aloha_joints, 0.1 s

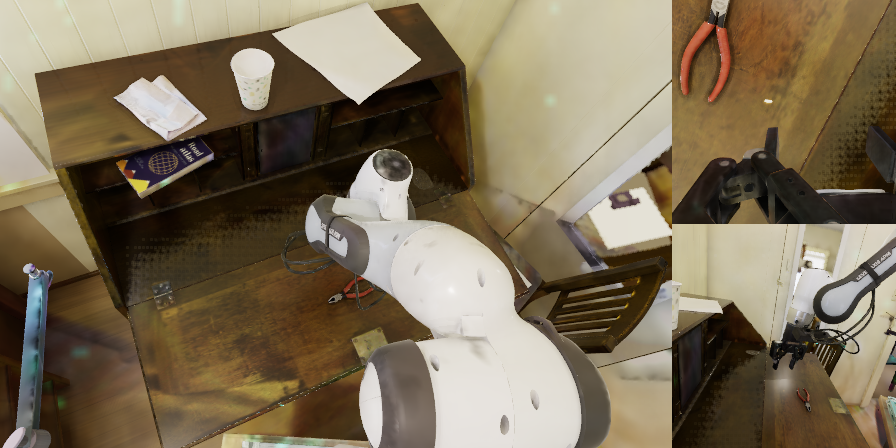R joints -16 3 22 -137 4 149 42, 526 62 107, 12 7 -99, 62 78 13, 67. Camera 58 185 1017, 47 -9 -88, 5 -99 13
[-0.276, 0.061, 0.378, -2.396, 0.073, 2.600, 0.731, 0.76]

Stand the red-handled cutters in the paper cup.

[-0.327, -0.019, 0.324, -2.515, 0.222, 2.502, 0.785, 0.75]
